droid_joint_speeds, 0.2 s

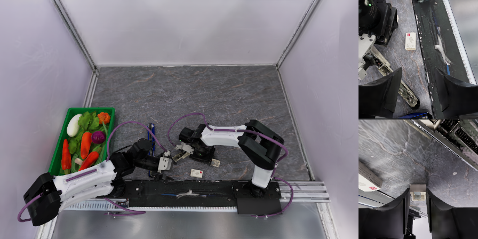R joints 57 104 58 -51 2 -12, 135 -109 14, -4 -11 -99, 94 -34 0, 28. L joints -52 47 13 -2 41 27, 65 60 91, -13 -90 -43, -99 16 -4, 62. Camera -161 14 954, 48 2 -87, 1 -100 -2

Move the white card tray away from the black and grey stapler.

[0.00, 0.00, 0.00, 0.00, 0.00, 0.00, 0.69, 0.00, 0.00, 0.00, 0.00, 0.00, 0.00, 0.23]
